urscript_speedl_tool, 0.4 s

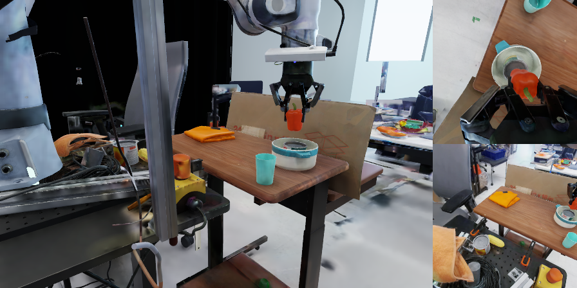R 212 139 723, 2 100 0, -90 2 44, 40. Camera 268, 0 28 96, 100 0 0

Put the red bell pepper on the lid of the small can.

speedl(in_tool([-0.001, 0.000, 0.012, 0.00, 0.00, 0.00]), a=5)
rq_move(255)
